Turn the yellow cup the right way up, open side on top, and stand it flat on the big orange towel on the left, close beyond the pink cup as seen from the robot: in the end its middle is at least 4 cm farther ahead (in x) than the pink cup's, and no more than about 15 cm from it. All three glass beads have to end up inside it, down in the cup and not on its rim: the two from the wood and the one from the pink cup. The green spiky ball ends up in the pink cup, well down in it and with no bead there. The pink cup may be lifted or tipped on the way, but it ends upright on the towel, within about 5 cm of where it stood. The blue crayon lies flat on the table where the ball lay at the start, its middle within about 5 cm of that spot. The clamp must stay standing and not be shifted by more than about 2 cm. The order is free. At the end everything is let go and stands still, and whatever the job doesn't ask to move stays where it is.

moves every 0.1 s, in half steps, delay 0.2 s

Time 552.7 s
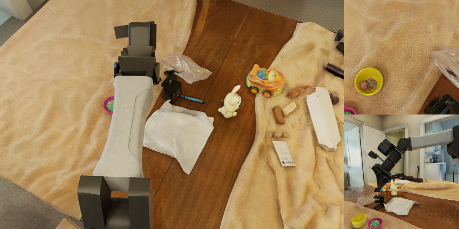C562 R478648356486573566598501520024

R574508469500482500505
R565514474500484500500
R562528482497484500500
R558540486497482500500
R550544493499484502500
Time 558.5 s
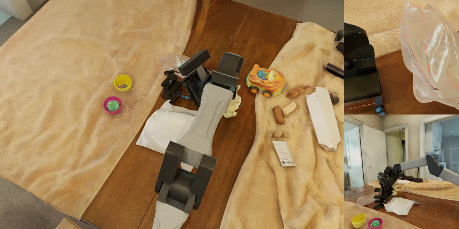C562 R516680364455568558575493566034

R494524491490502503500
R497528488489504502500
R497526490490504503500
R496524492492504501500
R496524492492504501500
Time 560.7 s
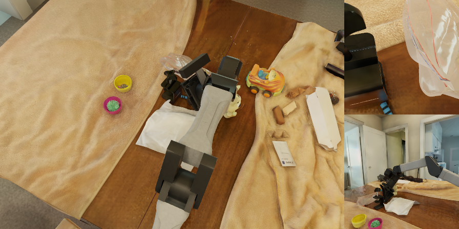C562 R516684362455570555576499565034

R502504501500500497495
R502504501500500497495
R503504500501500498493
R504502501501500498493
R501504498500500497493
R498504496498500499493
R499504494497500500493
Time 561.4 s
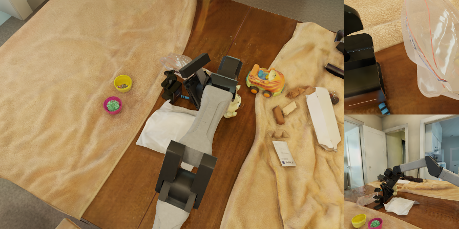C562 R516684363455570556576498565019

R498504493497500500493
R499502494497500500495
R496504492496500502495
R501502496498500499495
R501502496498500499495
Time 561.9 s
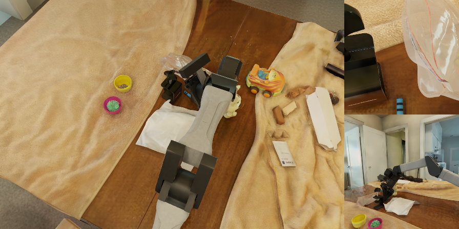C562 R516684363455570556576498565005

R501504496497500500495
R501502496497500500507
R500502497
hold
hold
hold
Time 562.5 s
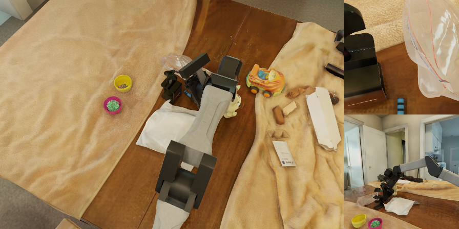C562 R516684363455570555576497565005

hold
R506476489
R511450483
R512422481
R518398486511500498500
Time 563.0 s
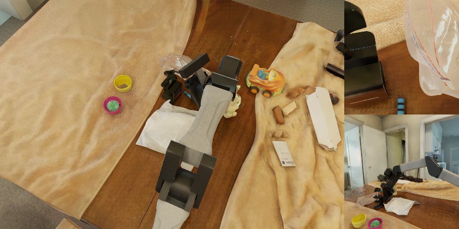C562 R516684361455572553576500565005

R514382485518508499500
R502366474520518500500
R483352457519526502500
R482358474519520502500
R475368466516524505500
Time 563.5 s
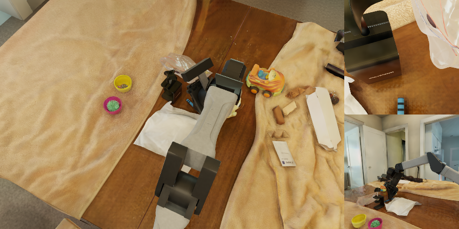C562 R517681352458576550579504561005

R472388461514526505500
R460406437510530507500
R458406433512530507500
R450406430514530505500
R458414453515522504500
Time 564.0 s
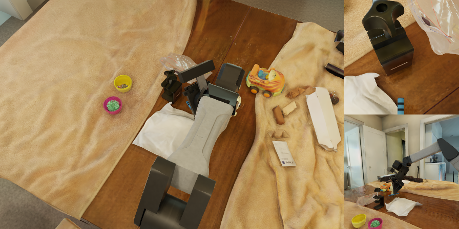C562 R514670341467575557589503546005

R455426453515518504500
R453438446515518504500
R446446429513520502500
R456442452516516502500
R458440453516516502500
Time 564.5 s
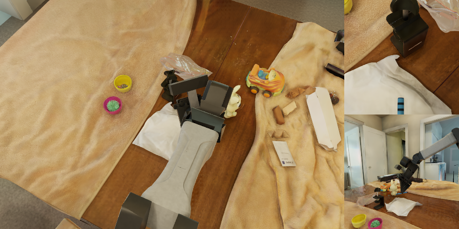C562 R508666328477576561595503532005

R457444447518518503500
R448450430515518504500
R456448452518514503500
R460454454518516503500
R457464447516520502500
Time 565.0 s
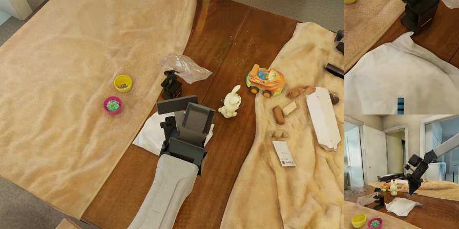C562 R501665314485576563598502520005

R449472431515522504500
R461466455516518502500
R466478459518516503500
R464494455516516505500
R456512439514516505500
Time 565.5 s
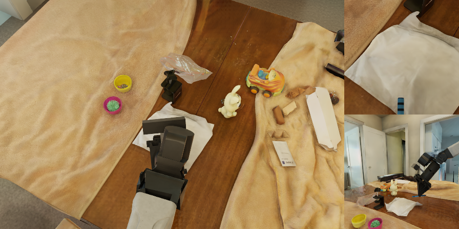C562 R495665302495576565600500509005

R465498461514510505500
R467504467518512503500
R467512470522514504500
R470510470519512505500
R477516480515510507500
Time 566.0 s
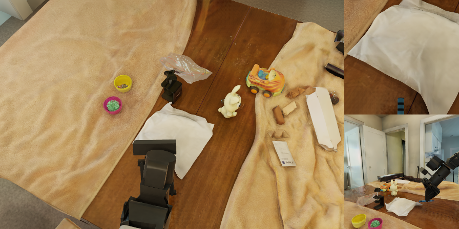C562 R489672292502575567600498500005

R482514494518506506500
R481512495515502507500
R481508495512498507500
R482498507515498507500
R483498509515496507500
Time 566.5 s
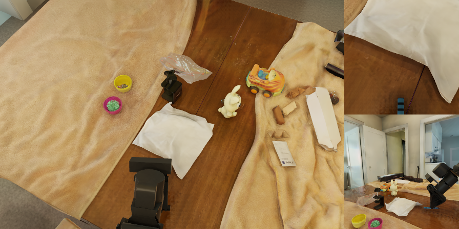C562 R488680287507574567600497493005

R482506507512496507500
R482502504510494507500
R482500504510494507500
R482496507510494507500
R482498504510494507500
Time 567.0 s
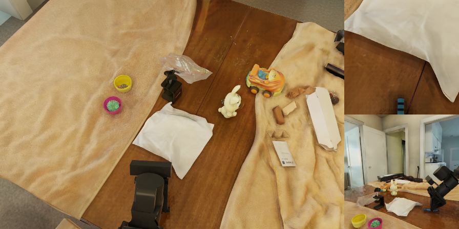C562 R488683287508572569600497492005

R481500498507492508500
R481502495504492508500
R481502495504492508500
R481502495504492508500
R481502495504492508500
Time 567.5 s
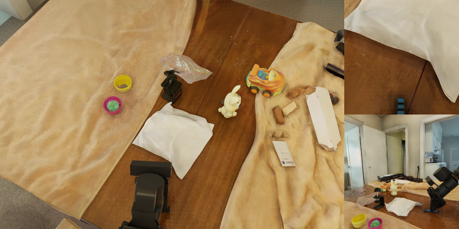C562 R488684287508572569600497492005

R481502495504492508500
R481502495504492508500
R481502495504492508500
R481502495504492508500
R479502494504492508500
R479502494504492508500
R485500496504492508514
R492500497504492508507
R493498500504492508500
R484498501504488511494
R492498501505492506517
R487498500505492506514
R484498501504492505508
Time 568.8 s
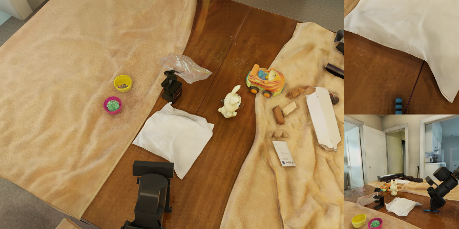C562 R489684287507572569600498492015

R479498501504490508500
R479498501504490508500
R479498501504490508500
R479498501504490508500
R479498501504490508500
R479498501505490506500
R479496501505490506500
R479498501504490508500
R479498501504490508500
R479498501504490508500
R479498501504490508500
R479470501504490508500
R479444501505490506500
R484420511510492507500
R490398533519492505500
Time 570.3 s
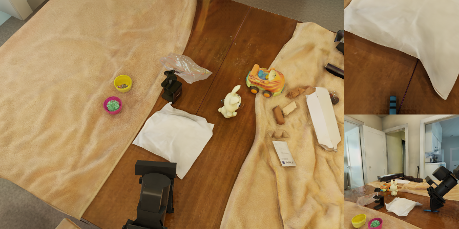C562 R490684285508575566600498491026

R510384566531506499500
R522386580536520495500
R534400581534532495500
R539414580530538497500
R529430565526532499500
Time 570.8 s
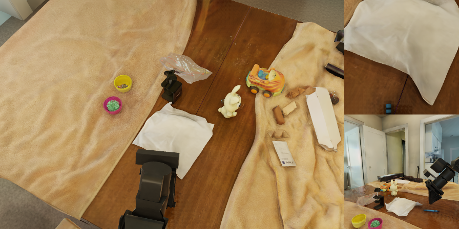C562 R493672289513574566599496485026

R531434569527532498500
R535436577528534496500
R526440568527526498500
R527446571525530497500
R531452579524534495500
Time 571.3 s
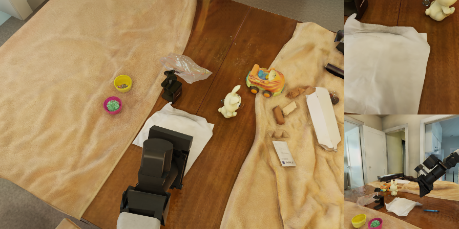C562 R501667299531570565593492465026

R523454573524528498500
R527456573525530497500
R532456580526532495500
R528458582525528497500
R529460580525530497500
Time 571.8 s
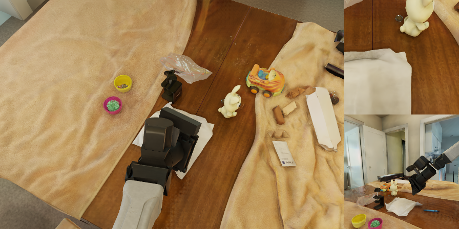C562 R509667311550565557582487444026

R533458585526534495500
R527458581525530497500
R525462579524532495500
R527466581525536494500
R527476593526528495500
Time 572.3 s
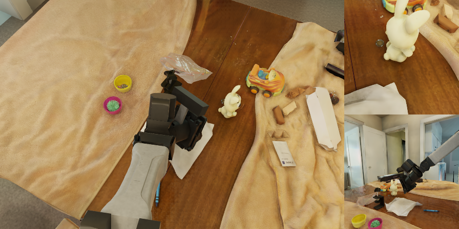C562 R516668323564560548568484429026

R522482590524520498500
R517482581522512501500
R512474567520508503500
R507472560520504503500
R505472556520502503500
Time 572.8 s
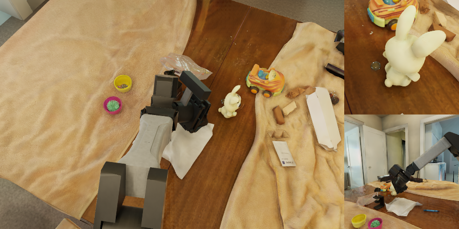C562 R523672337575555537554481418026

R503474552519502505500
R500476546519500505500
R497472543519500505500
R499470542519500505500
R499468544519500505500
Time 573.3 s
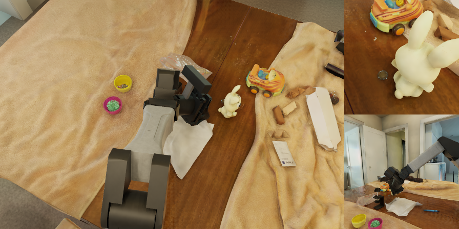C562 R525675344577553534550482415026

R499468542516500505500
R498470539516498505500
R496468535518498506500
R495466529518498506500
R495462529519496505500
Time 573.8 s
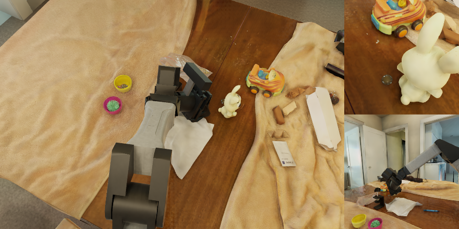C562 R526677347578552533548482414026

R495462526516496505500
R495464526516496505500
R495462526516496505500
R495466524516496505500
R494470521514496505500
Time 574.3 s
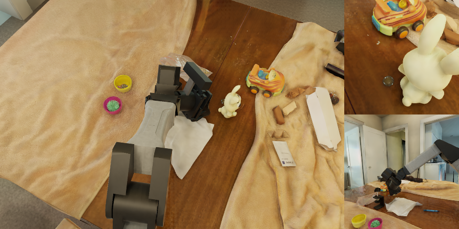C562 R526676348579552534548483414026

R495474514509496504500
R496476509508498503500
R499478504
R502478501
R502480501
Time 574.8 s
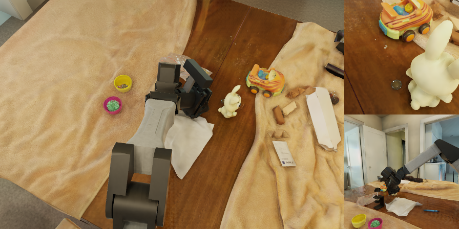C562 R525675350577552537550488414026

R503484500
R502494497
R501502496
R501504496
R501504496
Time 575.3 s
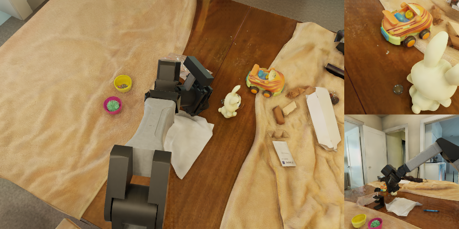C562 R525672351576552539550490414026

R501504498
R501504498
R501504498
R501504498
hold
R501504498
hold
R516502512502498494500
R529504525506494489500
R549512538506492482500
R559532538501492476500
R558558536496494472500
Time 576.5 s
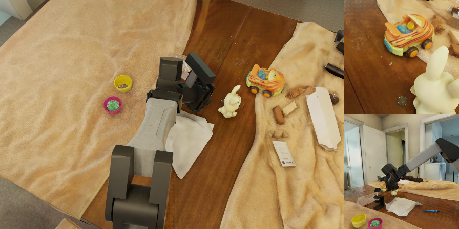C562 R527670354577548542550495413026

R547578531489496472500
R526576515483498479500
R520566510484502478500
R520552513492504474500
R518556506494508475500
